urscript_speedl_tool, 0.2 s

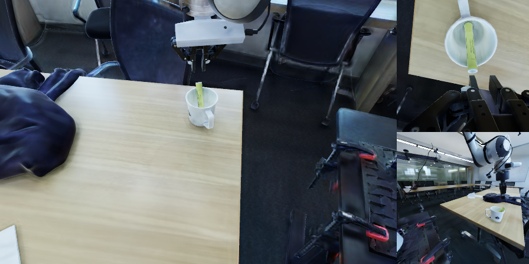R 3 382 571, -2 98 18, -99 0 -12, 23. Camera 564, 0 75 66, 100 -1 0

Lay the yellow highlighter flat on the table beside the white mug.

speedl(in_tool([0.010, -0.016, 0.107, -0.01, -0.49, -0.14]), a=5)
rq_move(141)
